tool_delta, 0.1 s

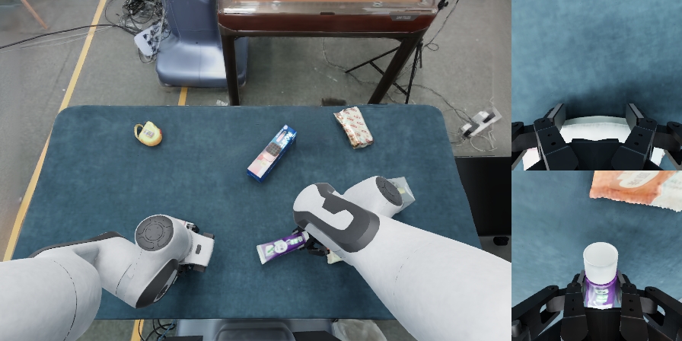R 131 812 130, -40 90 -14, 33 0 -95, 31. L -187 857 95, 0 100 0, -21 0 -98, 70. Camera 874, 0 92 39, 100 0 0

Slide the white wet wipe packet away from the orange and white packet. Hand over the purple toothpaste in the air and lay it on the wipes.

R471486491500500499469 L476499499500500508501
